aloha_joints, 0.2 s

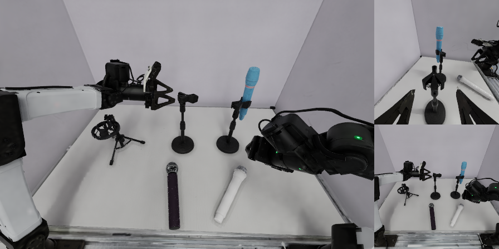R joints 56 65 56 -48 31 62, 230 -220 207, 68 9 -72, 16 95 26, 73. L joints -23 108 85 8 54 12, 425 72 290, 20 -97 -17, -98 -20 0, 76. Camera -90 6 592, 76 0 -65, 2 -100 1
[-0.398, 1.889, 1.485, 0.137, 0.947, 0.215, 0.79, 0.973, 1.137, 0.984, -0.846, 0.546, 1.085, 0.76]

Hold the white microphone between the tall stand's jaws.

[-0.393, 1.907, 1.484, 0.129, 0.961, 0.220, 0.79, 1.022, 1.305, 1.118, -1.138, 0.529, 1.466, 0.75]
